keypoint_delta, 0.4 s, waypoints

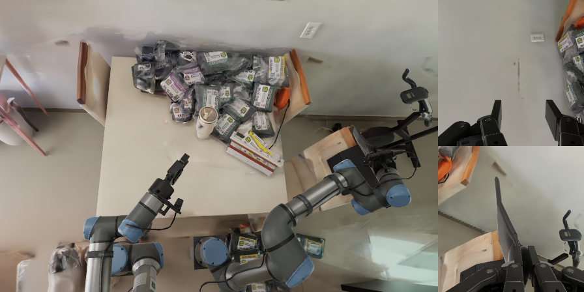R 882 966 436, 28 50 82, 77 -63 12, 9. L 38 915 322, 55 0 84, 0 100 0, 48. Camera 1494, 16 91 38, 98 -17 0

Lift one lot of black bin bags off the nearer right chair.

R478388498520495496507508491 L501500500498504500498495500
